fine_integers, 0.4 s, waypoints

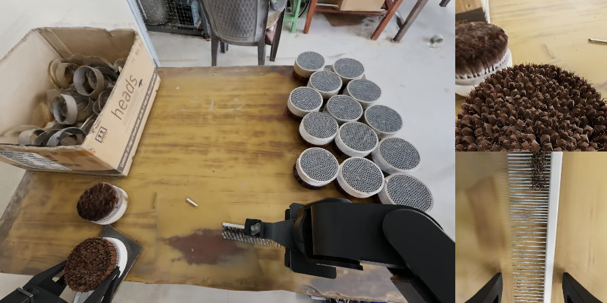R 471 -133 13, -1 7 -100, 100 -8 -2, 46. L 409 234 40, 88 -23 -42, -26 -97 0, 76. Camera 444 -28 443, 46 8 -89, 6 -100 -6
47090,-13252,1344,-22701,-20846,-528,4610,40917,23421,4002,25159,-3285,16043,7557

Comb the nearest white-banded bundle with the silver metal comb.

47653,-12237,5559,-22655,-20943,-787,5024,40918,23432,4052,25159,-3305,16056,5994
